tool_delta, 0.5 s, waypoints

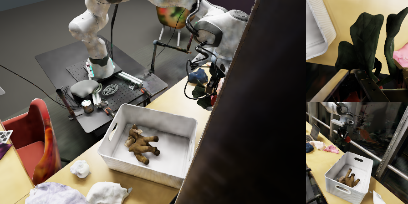R 265 566 573, -3 100 0, 56 1 83, 44. Camera 827, 0 74 67, 100 0 0

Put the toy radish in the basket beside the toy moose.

R522391492500497396460
